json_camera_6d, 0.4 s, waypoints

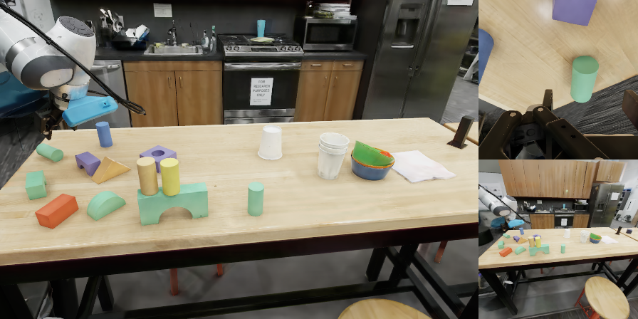R -503 -78 883, -47 60 65, -52 40 -75, 71. Camera 487, 3 -87 -50
{"arm": {"position": [-0.503, -0.078, 0.883], "rotation": [0.711, 0.694, -0.119, -0.519, 0.403, -0.754], "gripper": 0.071}}

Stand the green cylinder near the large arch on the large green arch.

{"arm": {"position": [-0.516, -0.064, 0.884], "rotation": [0.664, 0.748, -0.019, -0.493, 0.418, -0.763], "gripper": 0.071}}
